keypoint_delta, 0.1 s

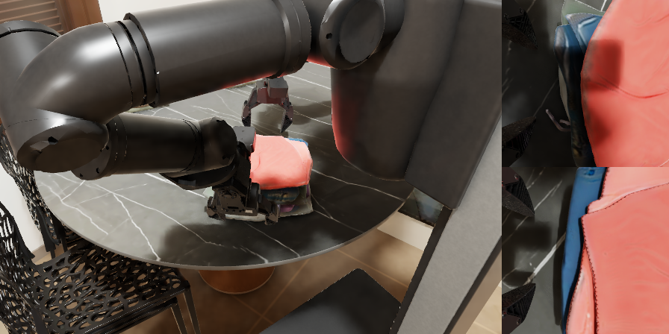R 44 604 963, -8 100 -3, -99 -8 -9, 92. L -11 617 604, 9 90 42, 99 -3 -15, 92. Camera 655, 0 60 80, 100 0 0

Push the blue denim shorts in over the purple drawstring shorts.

R518503512498502475489494490 L483507483506495501508498509
